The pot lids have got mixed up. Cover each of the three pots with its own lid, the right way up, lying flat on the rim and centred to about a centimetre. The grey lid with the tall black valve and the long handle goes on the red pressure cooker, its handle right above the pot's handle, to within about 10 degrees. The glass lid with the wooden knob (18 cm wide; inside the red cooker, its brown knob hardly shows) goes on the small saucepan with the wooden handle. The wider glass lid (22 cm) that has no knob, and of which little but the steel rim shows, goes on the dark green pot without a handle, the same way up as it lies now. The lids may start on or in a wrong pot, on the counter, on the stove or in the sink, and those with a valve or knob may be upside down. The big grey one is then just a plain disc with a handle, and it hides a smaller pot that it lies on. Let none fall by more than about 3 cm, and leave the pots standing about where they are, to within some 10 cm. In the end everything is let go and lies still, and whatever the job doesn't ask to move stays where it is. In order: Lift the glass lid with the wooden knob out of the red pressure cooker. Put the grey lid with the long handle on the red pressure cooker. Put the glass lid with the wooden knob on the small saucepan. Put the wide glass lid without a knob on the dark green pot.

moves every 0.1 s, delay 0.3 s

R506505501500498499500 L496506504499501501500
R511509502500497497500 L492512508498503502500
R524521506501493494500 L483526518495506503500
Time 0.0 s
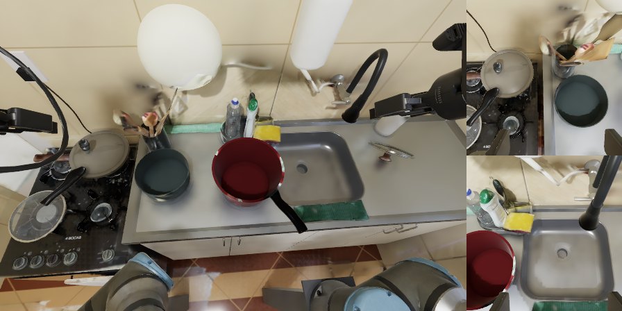C559 R584586328495587548600500510087 L404586315497587548600500506088

R533529508501490492500 L477536525493508504500
R546540511501486490493 L469548533491510506500
R550543511501485488493 L466553536491512507500
R554547512502484487489 L464556538490512507500
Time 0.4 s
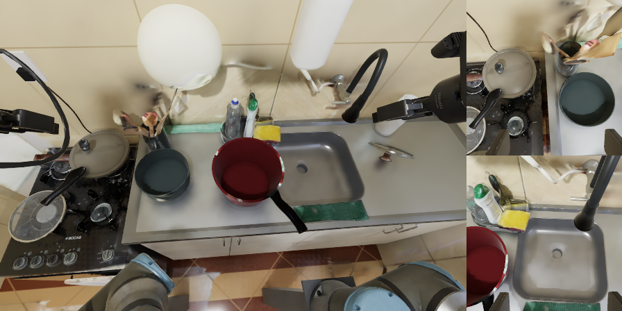C559 R587589328496587548599497514087 L401590318497588547600502502088

R554547512502484487500 L465555538490512507500
R554547512501484488493 L465555538490512507500
R553546512501484488500 L465554539490513507500
R553546512501484487493 L464554539490512507500
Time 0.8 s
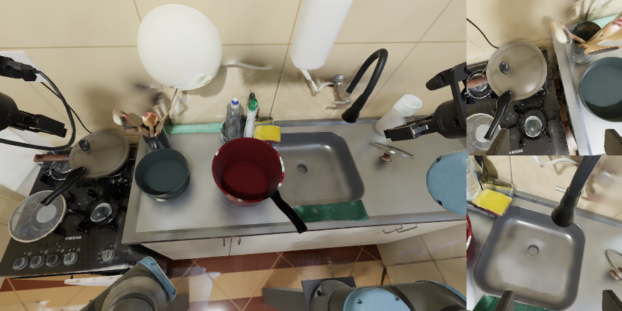C559 R608606333500587550592481534078 L387611332495594535598510486088

R554547512502484487500 L464554539490512507500
R554547512501484487495 L464554538490512507500
R554547512501484488500 L464554538490512507500
R553546512501484487500 L464554538490512507500
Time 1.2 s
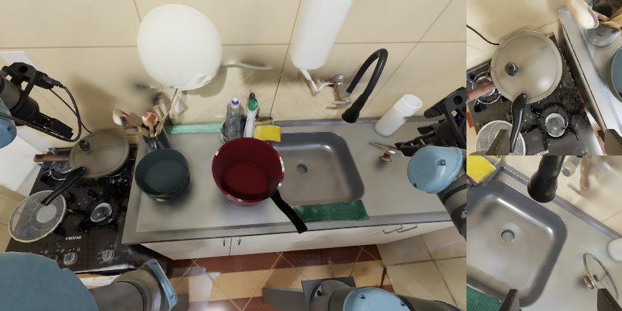C559 R627623338503585552579466551071 L374631346491597524594516469088

R554547511502484487500 L464554539490512507500
R553547511502484487500 L465553538490512507500
R554547512501484488500 L466551536491512507500
R551544512501485488500 L472543530492510506500
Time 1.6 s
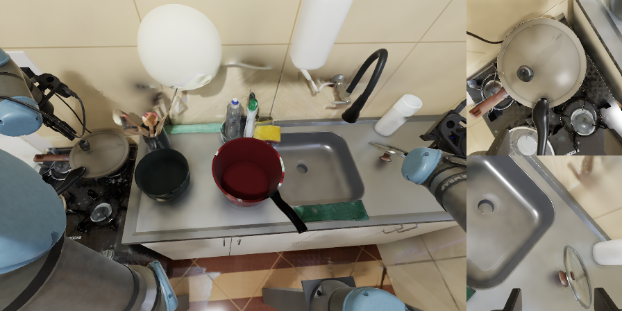C559 R647640343506584555561454564068 L360650359485598513586519453088

R550542512501486489500 L477536525493508505500
R541535509501488490500 L485524518495505503500
R535529508501490492500 L489518513497504502500
R522519505501493494500 L495508506
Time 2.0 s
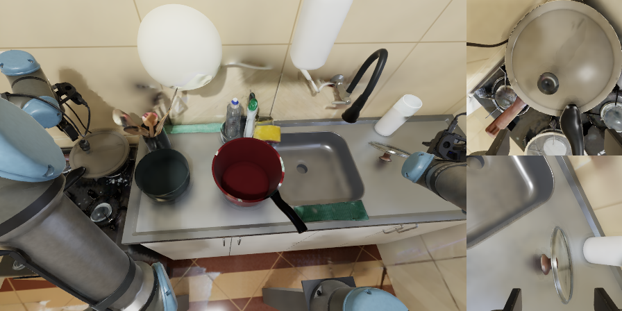C559 R666657347508581557539444573068 L348668371478598504577520440088

R516514504501495496500 L498504503
R507506502
R504503502
hold
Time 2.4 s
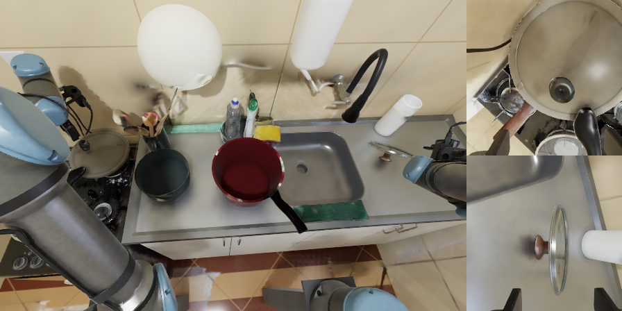C559 R678667350508580559525440576068 L345673375476597501574519436088

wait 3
R500505505500500500495 L500507501
R500510509500500500495 L499513501
R500522519500501500489 L499527503
R501529525501501500493 L499537504499500499500
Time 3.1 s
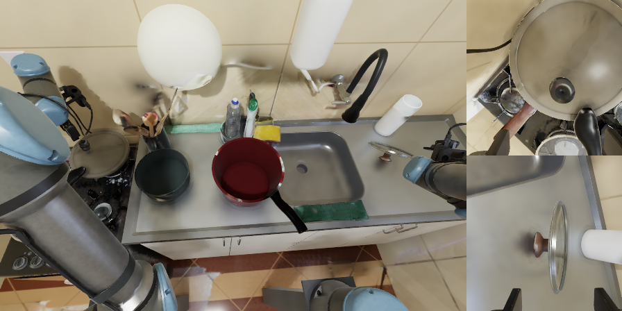C559 R679668350509580560523440577068 L345674376476597502574519436088

R501533528501501500489 L499548504
R502530524500500500494 L499551503
R502527521500500500490 L500546501500500500493
R503525520500500500495 L501539500499500500493
